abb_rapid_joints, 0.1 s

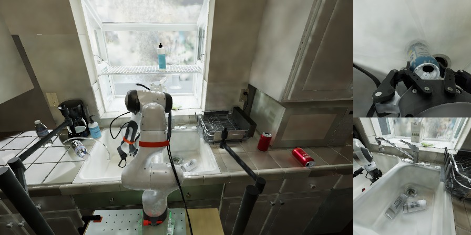R joints -3 29 23 -132 -47 153 122, 461 183 -167, 5 -15 -99, 88 47 -3, 67. Camera -478 -87 735, 88 -2 -48, -3 -100 0
MoveAbsJ [-2.9,28.5,22.8,-132.4,-46.7,152.7,121.7], vmax, fine, tool0;
g_MoveTo 67.0;

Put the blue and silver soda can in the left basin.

MoveAbsJ [-3.0,28.1,22.9,-132.6,-46.6,152.7,121.5], vmax, fine, tool0;
g_MoveTo 66.6;
